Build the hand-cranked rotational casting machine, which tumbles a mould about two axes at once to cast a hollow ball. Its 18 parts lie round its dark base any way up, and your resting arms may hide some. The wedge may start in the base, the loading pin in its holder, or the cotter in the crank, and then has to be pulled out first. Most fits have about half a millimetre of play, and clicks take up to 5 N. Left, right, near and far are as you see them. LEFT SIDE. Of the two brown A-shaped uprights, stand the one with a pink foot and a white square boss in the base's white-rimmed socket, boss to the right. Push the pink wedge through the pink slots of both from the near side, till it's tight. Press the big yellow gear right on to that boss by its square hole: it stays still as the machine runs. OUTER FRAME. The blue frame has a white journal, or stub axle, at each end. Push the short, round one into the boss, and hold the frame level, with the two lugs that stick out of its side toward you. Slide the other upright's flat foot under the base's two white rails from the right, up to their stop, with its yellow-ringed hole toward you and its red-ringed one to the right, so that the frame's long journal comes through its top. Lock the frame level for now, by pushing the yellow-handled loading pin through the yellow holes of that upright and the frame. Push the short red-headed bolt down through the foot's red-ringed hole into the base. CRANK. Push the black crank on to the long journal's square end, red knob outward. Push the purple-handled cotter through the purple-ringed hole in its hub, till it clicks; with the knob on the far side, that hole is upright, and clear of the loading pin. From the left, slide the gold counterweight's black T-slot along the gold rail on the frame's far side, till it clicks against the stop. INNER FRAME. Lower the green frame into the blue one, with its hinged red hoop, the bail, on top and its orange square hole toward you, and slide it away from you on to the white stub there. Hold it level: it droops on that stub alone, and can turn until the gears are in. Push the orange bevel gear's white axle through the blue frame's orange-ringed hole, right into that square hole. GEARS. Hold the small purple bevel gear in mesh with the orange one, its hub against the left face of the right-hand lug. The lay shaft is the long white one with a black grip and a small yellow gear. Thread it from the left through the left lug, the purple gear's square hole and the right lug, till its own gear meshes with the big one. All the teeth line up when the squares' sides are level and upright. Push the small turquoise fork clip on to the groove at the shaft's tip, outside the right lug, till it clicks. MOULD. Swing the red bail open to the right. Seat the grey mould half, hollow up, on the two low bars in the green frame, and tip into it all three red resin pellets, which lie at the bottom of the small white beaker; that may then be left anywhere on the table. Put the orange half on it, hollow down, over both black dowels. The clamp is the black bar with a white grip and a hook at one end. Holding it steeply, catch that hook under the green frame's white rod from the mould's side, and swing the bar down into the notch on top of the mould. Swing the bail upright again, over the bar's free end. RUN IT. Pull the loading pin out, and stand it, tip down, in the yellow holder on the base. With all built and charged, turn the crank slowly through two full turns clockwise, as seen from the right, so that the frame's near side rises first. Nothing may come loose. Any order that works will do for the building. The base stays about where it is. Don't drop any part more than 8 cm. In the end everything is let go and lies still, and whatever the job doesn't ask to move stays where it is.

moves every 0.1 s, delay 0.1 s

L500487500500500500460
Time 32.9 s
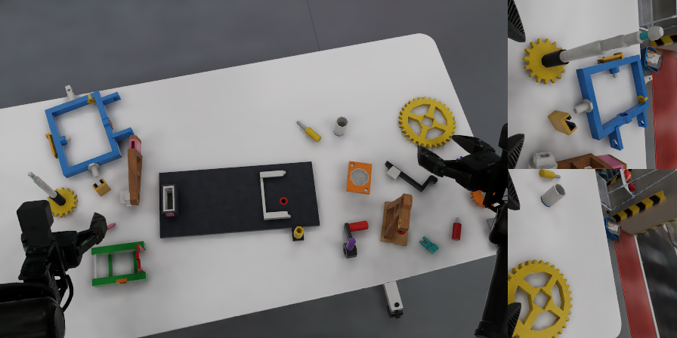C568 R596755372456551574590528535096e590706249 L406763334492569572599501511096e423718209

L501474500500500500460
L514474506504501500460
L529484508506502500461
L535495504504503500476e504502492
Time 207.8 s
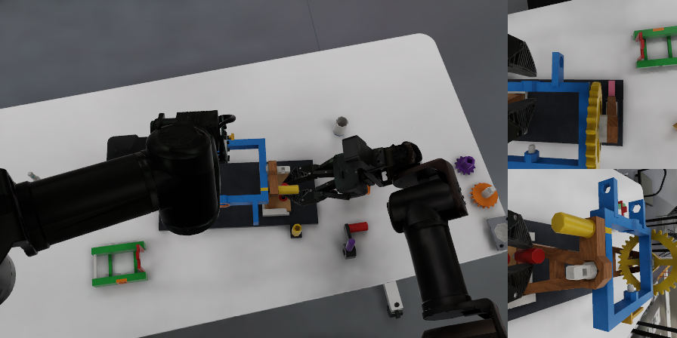C568 R516756342413550497497501600017e577706259 L480724330502600500497500600026e425636278

R500505502
R500505502
R500506502
R500503502e504497503
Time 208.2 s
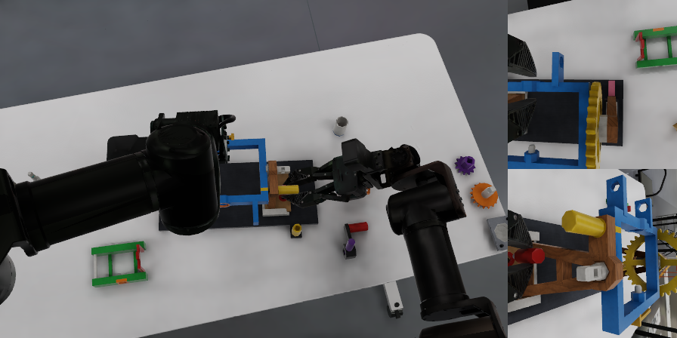C568 R516759342413550497497501600017e577706260 L480724330502600500497500600026e425636278

R500500502e504497502
R502499502
R501498502
R501498502
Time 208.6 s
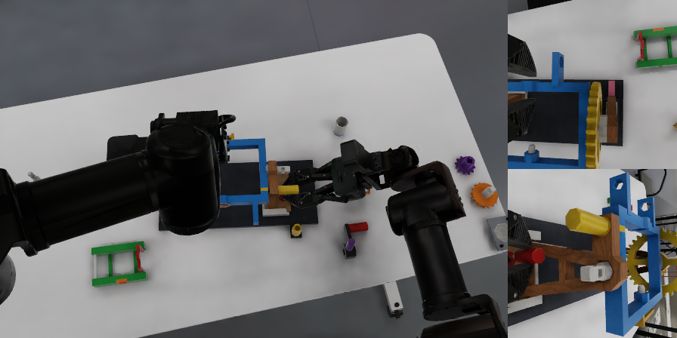C568 R515760342413550497497501600017e577706261 L480724330502600500497500600026e425636278

R501498502
R501499501
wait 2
R502502501
R503504501501500500490
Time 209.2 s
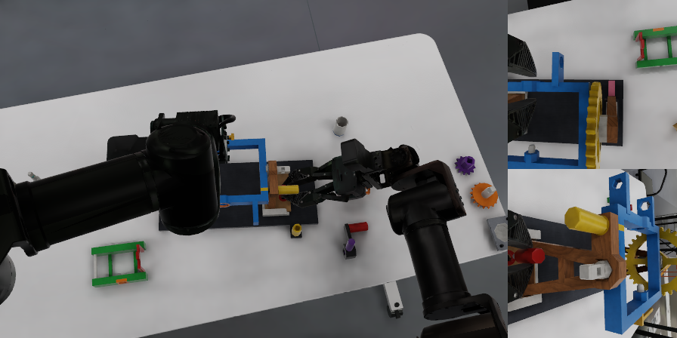C568 R516760342413550497497501600017e577705261 L480724330502600500497500600026e425636278

R502503501
hold
hold
hold
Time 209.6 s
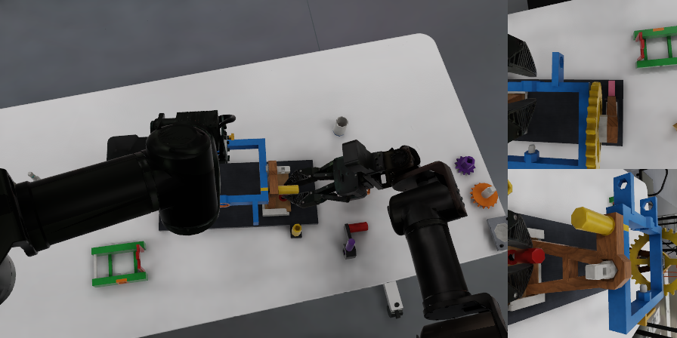C568 R516761342413550498497500600017e577705262 L480724330502600500497500600026e425636278

hold
R499501501
R499502501
R499502500
R499503500
R499503500
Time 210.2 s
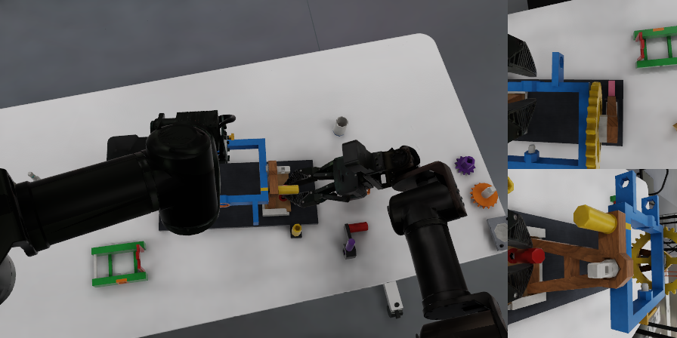C568 R517762343413550498497500600017e577705262 L480724330502600500497500600026e425636278

R499503500
R499502500
R499504500
R499507500
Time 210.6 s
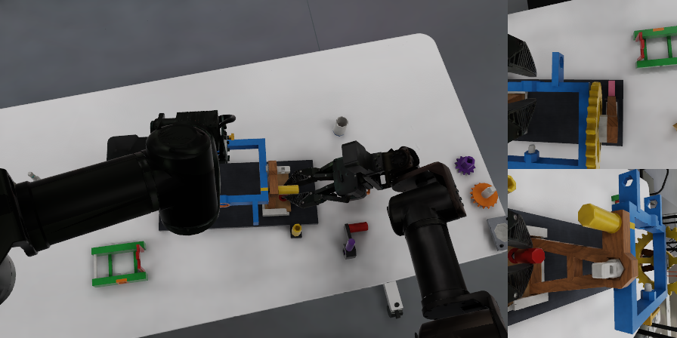C568 R517763343413550498497500600017e577705262 L480724330502600500497500600026e425636278

R499506499
R500507500
R500507500
R500505500
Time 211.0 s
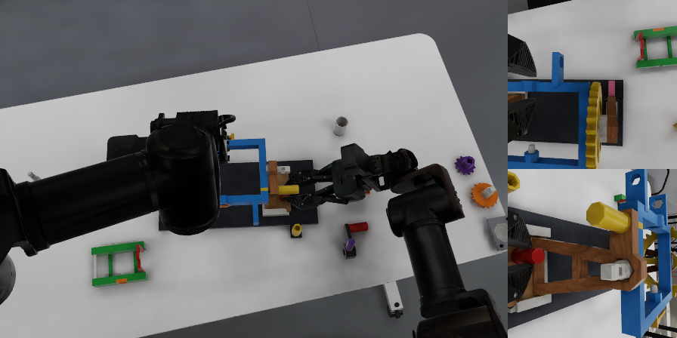C568 R516765343413550498497500600017e576705263 L480724330502600500497500600026e425636278

R500502500
hold
hold
hold
R500500500500500500514
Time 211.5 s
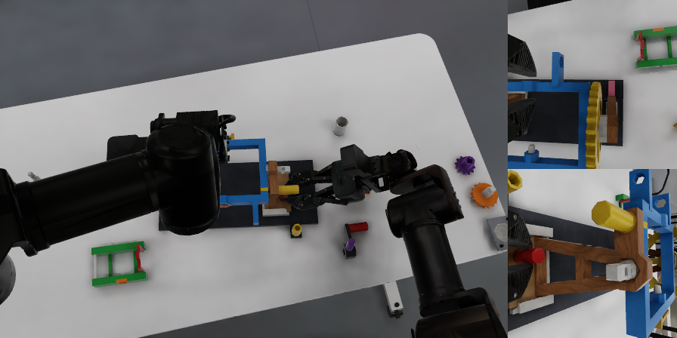C568 R516766343413550498497500600017e575704264 L480724330502600500497500600026e425636278

R500500500500500500510
R500500500500500500508
hold
hold
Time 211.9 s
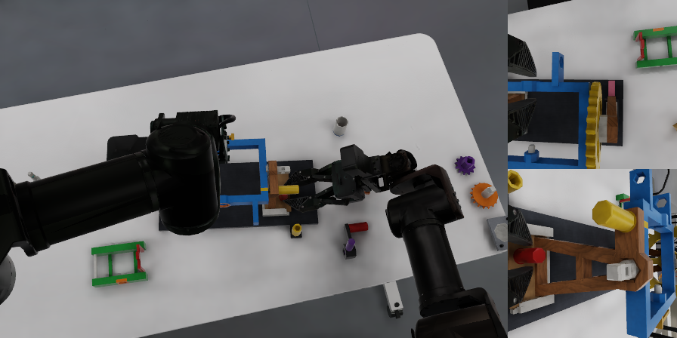C568 R516766343413550498497500600025e576704264 L480724330502600500497500600026e425636278

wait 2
R505497500
R510494500
R514492501
R515493500
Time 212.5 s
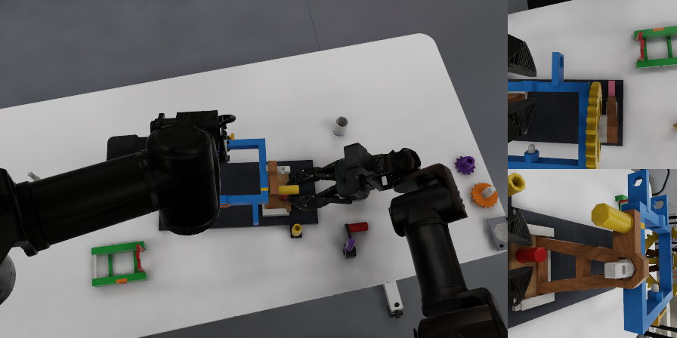C568 R519764343413550498497499600025e577704264 L480724330502600500497500600026e425636278

R515493499
R513494499
R511495499
R509496499
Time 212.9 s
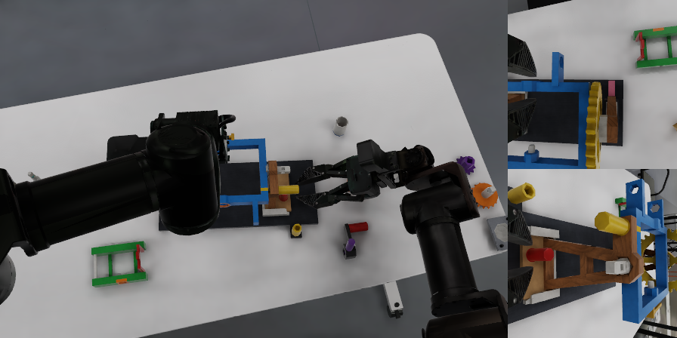C568 R524761343413550498497499600025e579703263 L480724330502600500497500600026e425636278

R508497499
R505498499
R505497499
R506497499
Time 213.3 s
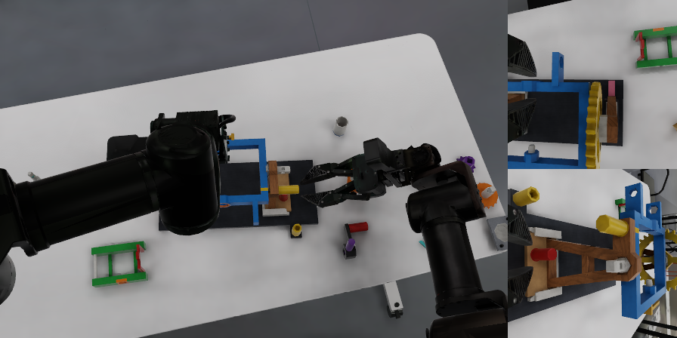C568 R526760343413550498497499600025e581703263 L480724330502600500497500600026e425636278

R508497499
R505498499e507496500
R502500499e506497501
R501502498
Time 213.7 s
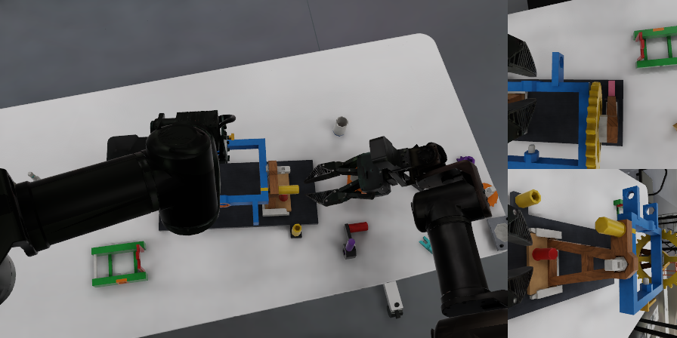C568 R528759343413550498498499600025e582702263 L480724330502600500497500600026e425636278

hold
hold
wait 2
R500487500501499500500
R500474500
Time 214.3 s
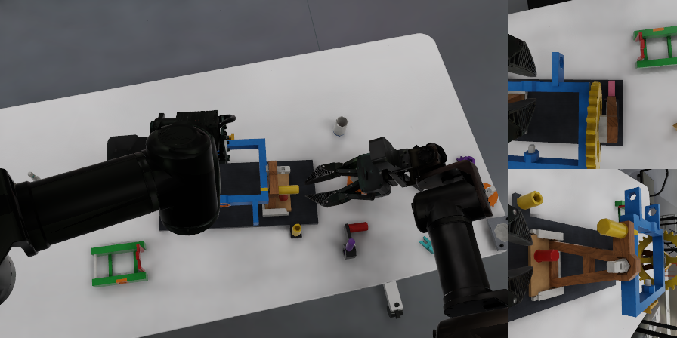C568 R528758343413550498497500600025e584702262 L480724330502600500497500600026e425636278

R505478496506495495500
R508488491511490490500
R510496489512488489500
R509498489512488490500
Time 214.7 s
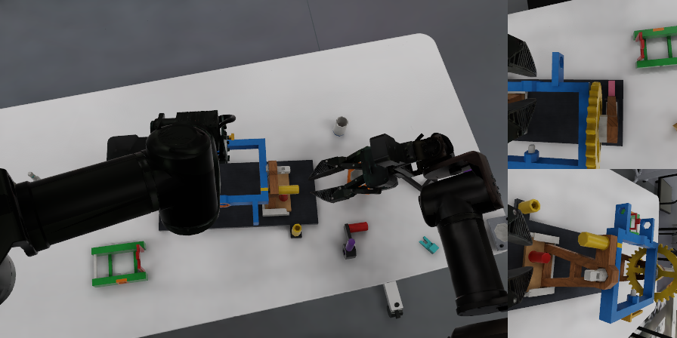C568 R530751342418557496488489599025e589701260 L480724330502600500497500600026e425636278

R510501489511487490500e516490499
R509501490511487490500e516488501
R509500492510487490500
R507499492510486490500
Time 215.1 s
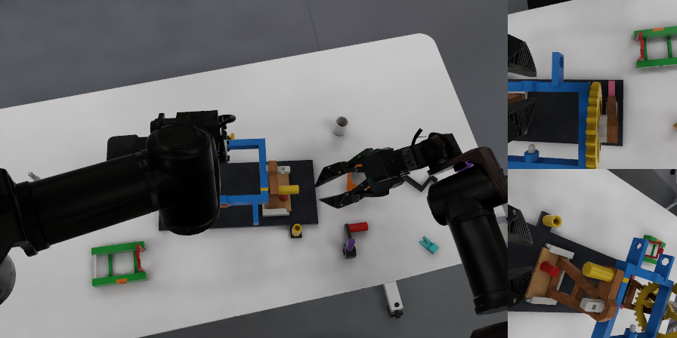C568 R534751338428569493468476592025e594697260 L480724330502600500497500600026e425636278

R507499493510485490500
R508499493510485490500
R508499494509485491500
R508499493508484491500e509486509
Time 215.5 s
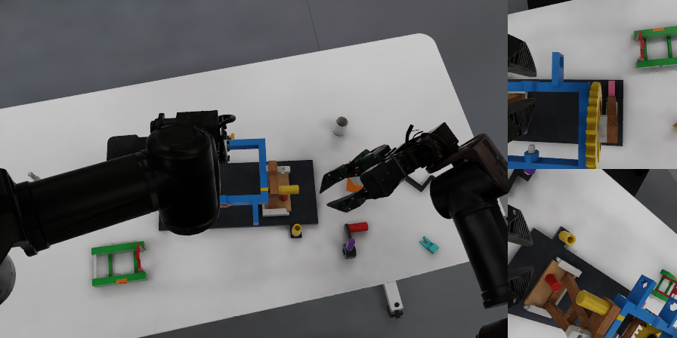C568 R537750335440579490446469579025e597694262 L480724330502600500497500600026e425636278

R508500494507484491500e508484510
R509500494507484490500
R508500494507484490500
R507499494506483491500
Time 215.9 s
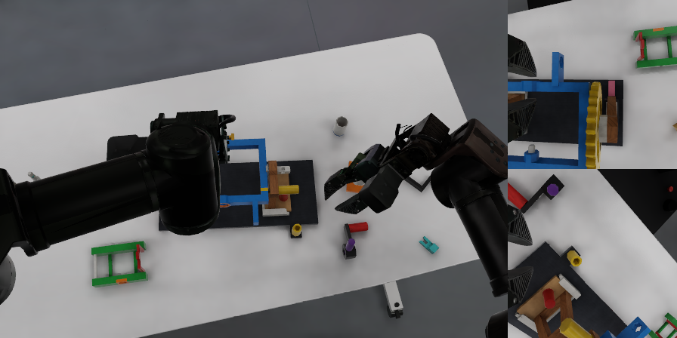C568 R540750332453587486426470560025e598689265 L480724330502600500497500600026e425636278

R507499494505483492500
R507500494505483492500e504483512
R507500494505483492500e505481513
R511500493504482490500
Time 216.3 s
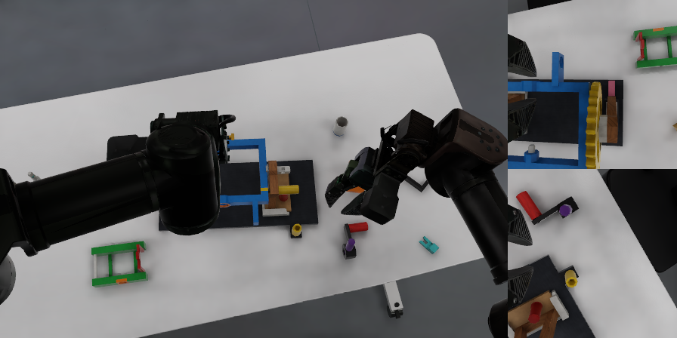C568 R543750329467593484411475538025e598685270 L480724330502600500497500600026e425636278

R510500493503482491500
R508500493502482492500
R509500493502483492500e499483513
R508500492501482492500e501480514
